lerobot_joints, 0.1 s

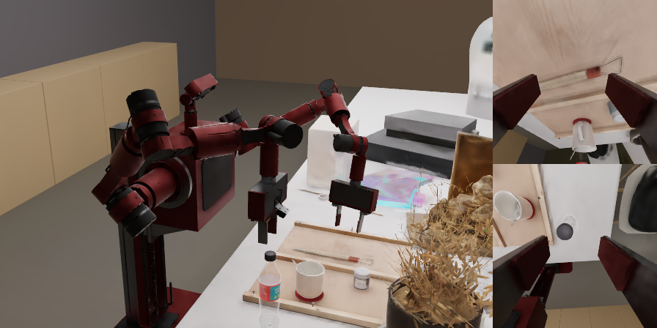R joints 46 64 -27 -90 130 89 57, 407 -319 307, 0 -1 -100, -5 -100 1, 55. L joints -31 73 37 -93 -132 58 -127, 527 199 111, -6 -19 -98, 96 -29 0, 75. Torso joints 377. Base. Head 1 47. Camera 816 -1522 962, -34 88 -34, 93 36 0
{"right_j1.pos": 46.2, "right_j2.pos": 64.2, "right_j3.pos": -26.6, "right_j4.pos": -89.9, "right_j5.pos": 130.4, "right_j6.pos": 89.1, "right_j7.pos": 56.6, "right_grip.pos": 59, "left_j1.pos": -31.0, "left_j2.pos": 72.9, "left_j3.pos": 37.5, "left_j4.pos": -92.8, "left_j5.pos": -131.5, "left_j6.pos": 57.8, "left_j7.pos": -127.1, "left_grip.pos": 81, "t1.pos": 376.9, "forward.pos": 0.0, "left.pos": 0.0, "turn_left.pos": 0.0, "pan.pos": 0.9, "tilt.pos": 46.9}

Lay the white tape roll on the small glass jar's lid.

{"right_j1.pos": 46.2, "right_j2.pos": 64.2, "right_j3.pos": -26.6, "right_j4.pos": -89.9, "right_j5.pos": 130.4, "right_j6.pos": 89.1, "right_j7.pos": 56.6, "right_grip.pos": 59, "left_j1.pos": -34.5, "left_j2.pos": 66.7, "left_j3.pos": 41.2, "left_j4.pos": -102.2, "left_j5.pos": -127.2, "left_j6.pos": 55.9, "left_j7.pos": -129.3, "left_grip.pos": 80, "t1.pos": 376.9, "forward.pos": 0.0, "left.pos": 0.0, "turn_left.pos": 0.0, "pan.pos": 0.9, "tilt.pos": 46.8}
